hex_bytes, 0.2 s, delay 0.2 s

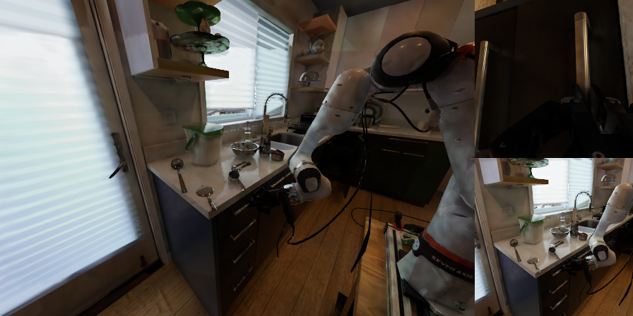R 59 452 567, -93 35 9, -31 -91 29, 15. Camera 377, 0 37 93, 100 -1 0

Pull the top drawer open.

911690676977802900FFF
